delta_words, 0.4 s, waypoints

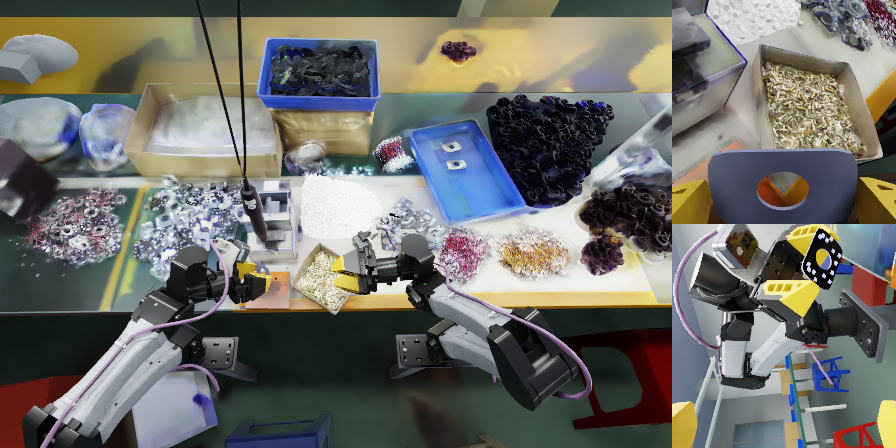R 11 769 267, -99 7 -8, 8 100 -6, 76. L -178 821 288, 75 51 42, 65 -46 -60, 60. Camera 952, 1 89 46, 100 -1 0

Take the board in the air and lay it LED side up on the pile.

R left 9 up 21 away 10 tipaway 3 cw 3 tipleft 4 close 1 L right 56 up 49 near 2 tipaway 18 cw 15 tipright 10 close 11
